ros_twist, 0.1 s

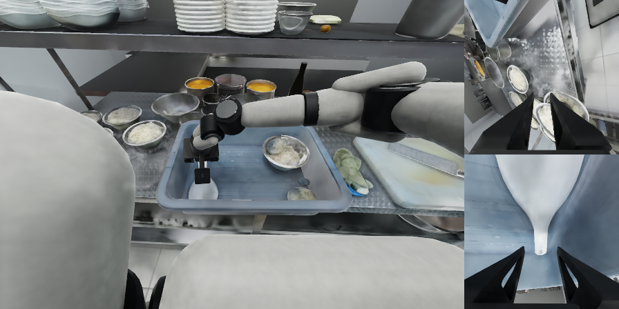R 442 162 91, 33 13 -93, -16 98 8, 56. L 345 444 196, 50 -23 -84, -76 34 -55, 27. Base. Camera 64 60 506, 70 0 -72, 1 -100 1

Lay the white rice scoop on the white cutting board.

right_twist: {linear: {x: 0.052, y: 0.004, z: -0.072}, angular: {x: 0.02, y: 0.03, z: -0.07}}
right_gripper: {position: 0.056}
left_twist: {linear: {x: 0.000, y: 0.000, z: 0.000}, angular: {x: 0.00, y: 0.00, z: 0.00}}
left_gripper: {position: 0.028}
cmd_vel: {linear: {x: 0.000, y: 0.000}, angular: {z: 0.00}}
